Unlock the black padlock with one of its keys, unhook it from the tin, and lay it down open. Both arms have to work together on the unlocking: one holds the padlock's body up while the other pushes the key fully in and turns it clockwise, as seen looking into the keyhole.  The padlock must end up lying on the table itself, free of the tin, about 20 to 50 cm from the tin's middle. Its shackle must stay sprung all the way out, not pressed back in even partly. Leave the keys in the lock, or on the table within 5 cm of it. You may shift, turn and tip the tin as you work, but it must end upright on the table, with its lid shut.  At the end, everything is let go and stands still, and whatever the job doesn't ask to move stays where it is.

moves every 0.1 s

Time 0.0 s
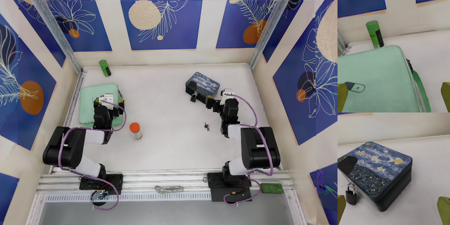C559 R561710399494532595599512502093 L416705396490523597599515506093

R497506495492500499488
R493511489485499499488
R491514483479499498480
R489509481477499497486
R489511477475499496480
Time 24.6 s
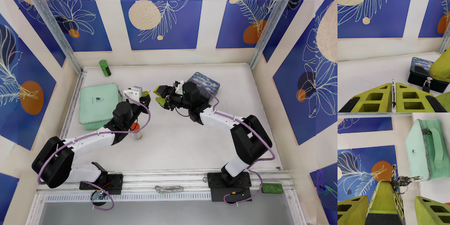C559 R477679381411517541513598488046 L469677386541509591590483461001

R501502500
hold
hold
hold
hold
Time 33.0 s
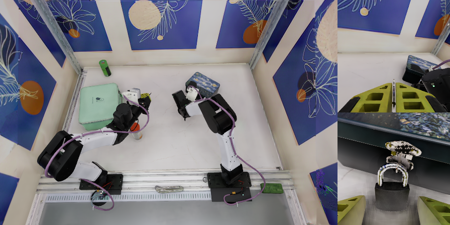C559 R531740415536558574591498458051 L469683388544509589587472459001

R500498505
R499499503
hold
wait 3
R502499500500500500493
R503499501500500500493
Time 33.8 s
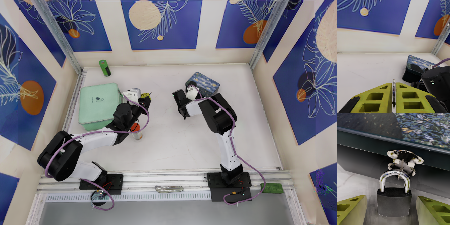C559 R531740416535557574591499458047 L469683388544509589587472459001

R503499501500500500460
R503499500500500500460
R502499500500500500470
R501499499500500500470
R502499499501500500470
R502499499
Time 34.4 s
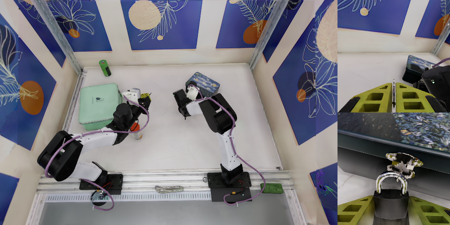C559 R532739417535558574591499458031 L469683388544509589587472459001

R502499499
R502500498
R502500498
R503500498
R502500498
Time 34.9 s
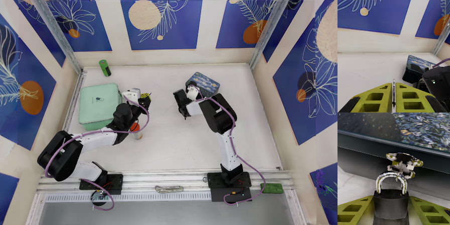C559 R532740417534557575591500458031 L469683388544509589587472459001

R502499499
R502499498
R502499498
R502499498
R502499498
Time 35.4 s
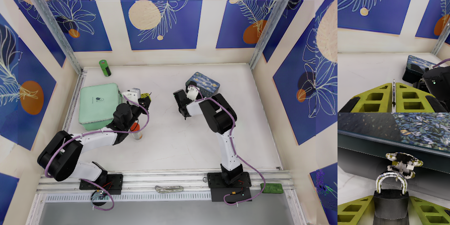C559 R532740417535557575591500458031 L469683388544509589587472459001

R502499498
R502500498
R501500498
R501500498
R501500498
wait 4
R499499498494502503490 L508503498496500494500
R498498496488505505490 L516506495493500489500
R495495496484507509490 L523507493489500484500
R493495496481508512490 L526505492487500481500
R492494496481509514490 L524501493486498479500
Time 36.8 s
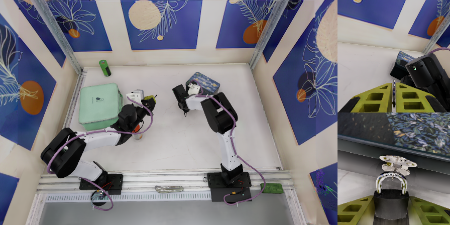C559 R532738415536569563588497453031 L476685386548511587580455461001

R491495495481510514490 L521504495484497478500
R490499493481510514490 L523512495483496479500
R490505491479510514490 L525519495482495479500
R491512489478509513490 L529526494484494479500
R493514489478509513490 L531526493487493478500
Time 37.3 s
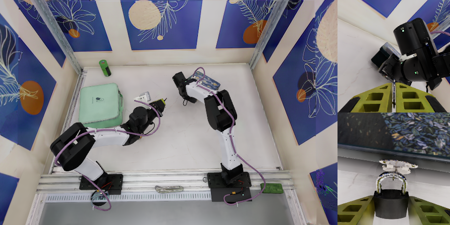C559 R529732415529585544582501443031 L487691384550515585566430473001

R494513490483507510490 L523517495492493482500
R494511491485507509490 L522511497495492481500
R493509492486506509490 L524507498498491479500
R491508495487506509490 L525507498498491480500
R495506495487503509490 L527513497498492480500
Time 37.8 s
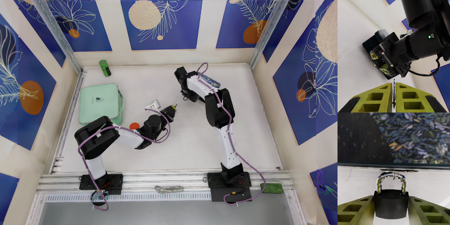C559 R529732414524592530578500438031 L498701382549514586554418483001

R498504493487501510490 L526512499498491479500
R500504492488499509490 L524510501499491480500
R504501490488495508490 L526514502498492480500
R507497490488490508490 L527515504498492480500
R508493491489488508490 L526515505498492481500
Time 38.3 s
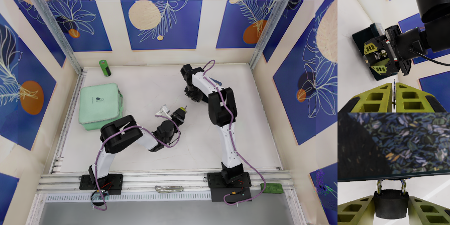C559 R533732410516597516579498439031 L512709383545505589533406489001

R510487492490486509490 L526519506497493482500
R510481493491484509490 L527520508497493482500
R509476494492484509490 L527521509497493483500
R508472497493484509490 L525525510496494484500
R506472497494485509490 L522526508496495486500
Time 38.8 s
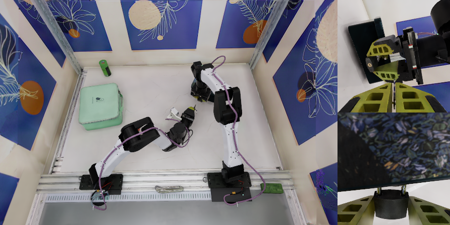C559 R541729408508599506587496451031 L525716389540497592511401492001

R505476497494486509490 L519524507496495488500
R503482494493487508490 L516523505496496490500
R499487494494490506490 L511519501496497494500
R495492495495493505490 L507516502497498497500
R492497496496495505490 L505514504497498501500
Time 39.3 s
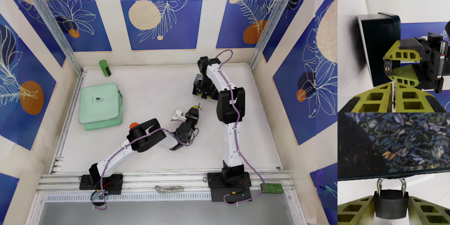C559 R545723407504600502592497461031 L531719392536493593497400493001

R491499497497497505490 L505514505497498502500
R491500499497498505490 L502516503497499504500
R491500500498499504490 L502520503497499506500
R493501500498499504490 L502523504496499507500
R495504499498499502490 L503522506496499507500
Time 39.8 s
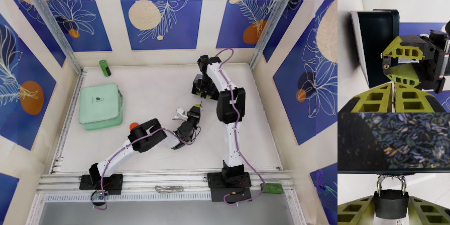C559 R544721407501600502593500463031 L533718394536491593494400492001

R497506498 L502521508496499507500
R498506500 L501521507496499507500
R499503502 L500523505496499508500
R499500503 L500524502496499508500
R499498502 L501524500496500508500
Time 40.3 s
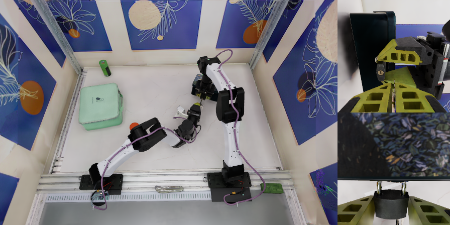C559 R543723406500600499593500463031 L533717396535491593494400493001

R500499502 L501523500496500507500
L501522500496500507500
L501519500497500506500
L500513500498500504500
L500505499
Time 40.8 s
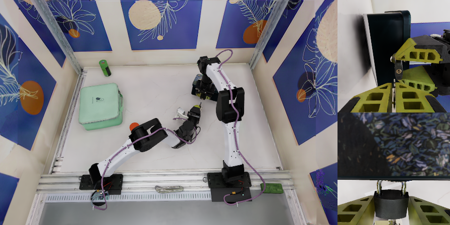C559 R543723406500600499593500463031 L533723396535496593500400496001

hold
L500498499
L500498499
L500498499
L500498499
L500498500
L500498500
L500498499
L500498500
L500498500
L500498499
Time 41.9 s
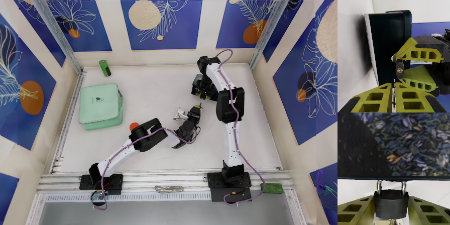C559 R543723407500600500593500463031 L533724396535496593500400496001

L500498500
L500498500
L500498500
L500498500
L500498500
L500498499
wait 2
L501497503
L503496506
L504495508
L505495510
L504499511
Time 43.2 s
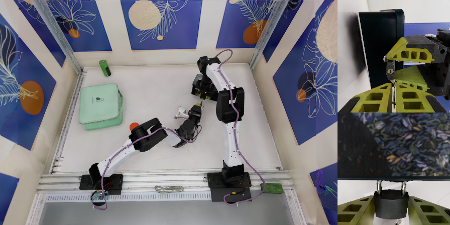C559 R543723407500600500593500463031 L534720397535494593497400494001

L503503512498500503500
L503507510498500504500
L502510507498501504500
L503511504498501504500
L502512503498501504500
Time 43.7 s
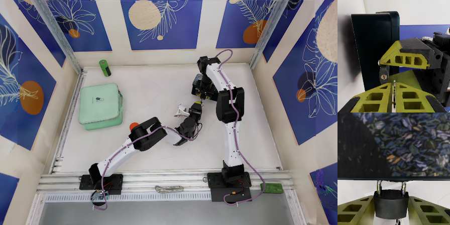C559 R543723407500600500593500463031 L534718399534493594496400494001

L502512503498501504500
L502512503498501504500
L502511503498501504500
L501509503498501503500
L501505501
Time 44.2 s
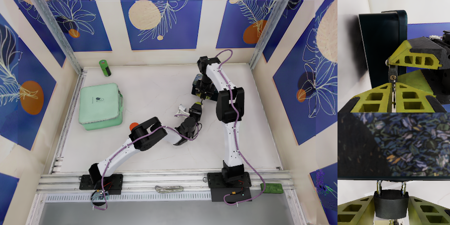C559 R543723407500600500593500463031 L535721400535496594500400496001

hold
hold
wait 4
L501499500
hold
L501499502
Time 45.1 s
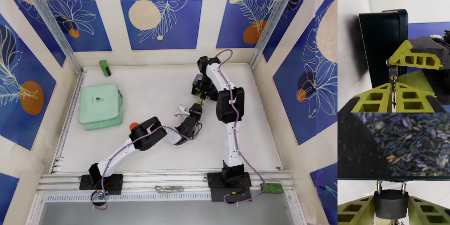C559 R543723407500600500593500463031 L535721400535496594500400496001

L501500503
L502501504
L502502505
L501502506
L501502506
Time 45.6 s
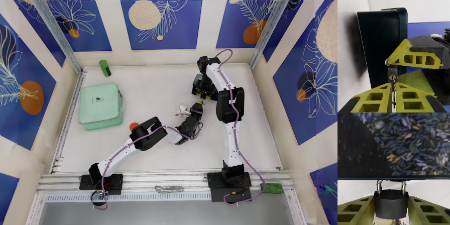C559 R544723407501600501593499463031 L536721401535496593500400496001

R498499498 L500501506
R498499498 L499501505
R498499498 L499501504
R498499498 L498501504
R498499498 L498501504
R499499498 L498501504
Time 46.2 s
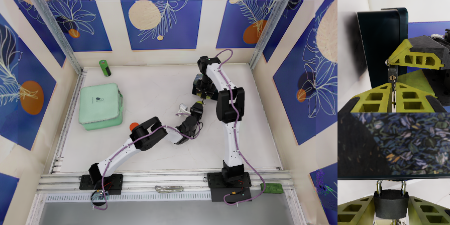C559 R544723407502600501593499463031 L536721401536496593499400496001

R499499498 L498501504
R499499498 L498501503
R498499498 L498501503
R498499497 L497501503
R498499497 L497501503
R498499497 L498501502
R498499497 L498501502
R498499497 L498501502
R499499497 L498501502
R499499497 L498501502
R499499497 L497501500
R499499497 L496501498
R499499497 L495502497
R499500497 L494503497
R499500497 L494503497
R499500497 L494503497
R499499497 L494503497
R499500497 L494503497
R499500497 L494503497
R499500497 L494503497
R499500497 L494503497
R499500497 L494503497
R499500497 L493503496
R499500497 L493503494
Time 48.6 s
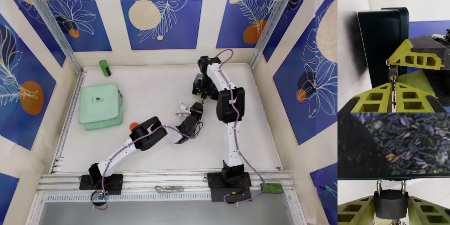C559 R544723407501600501593500462031 L536721401536496593499400496001

R499500498 L493503494
L495503495
R502500502 L498501495
R504500506503500497490 L498502494
R505500509504500497490 L498502494
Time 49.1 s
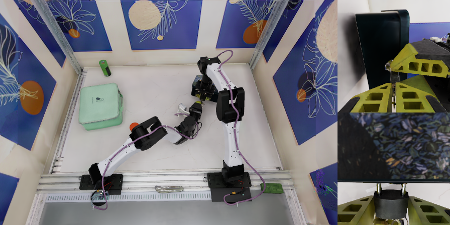C559 R542723404498600496593501463031 L535722401536495593498400495001

R505500509504501497490 L499502495
R506500509504501497490 L500502496
R506500509504501498490 L501502496
R506500509504501498490 L501502496
R506500509504501498490 L501502497
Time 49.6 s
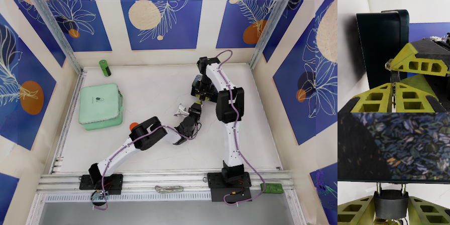C559 R542723404498600496593500463031 L534722401536495593498400495001

R504500508504500498490 L501502498
R503500507503500498490
R502500506
R501500504
R500500502
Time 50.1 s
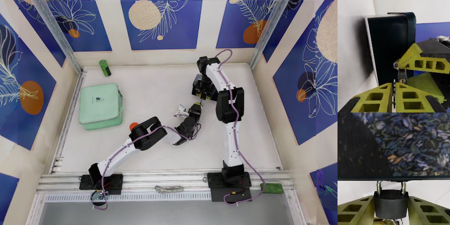C559 R544723406502600499593498463031 L534725400535500594503400498001

R497500501 L502492500502500498500
R497500501 L504485500504501495500
R497500501 L503484500504501494500
R497500500 L503484501504501494500
R497501499 L503485500504501495500
